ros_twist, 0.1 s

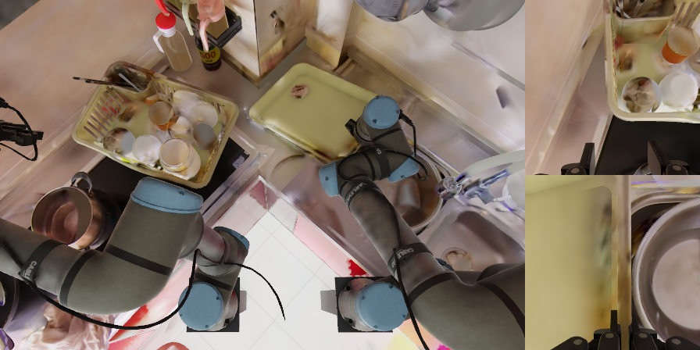R 476 -234 158, 18 -10 -98, -67 -74 -5, 8. L 425 658 375, 39 -16 -91, -38 -93 0, 49. Camera 32 32 1218, 30 4 -95, 0 -100 -4

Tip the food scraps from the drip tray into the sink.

right_twist: {linear: {x: -0.023, y: -0.020, z: 0.129}, angular: {x: -0.27, y: 0.27, z: 0.00}}
right_gripper: {position: 0.000}
left_twist: {linear: {x: 0.000, y: 0.000, z: 0.000}, angular: {x: 0.00, y: 0.00, z: 0.00}}
left_gripper: {position: 0.049}
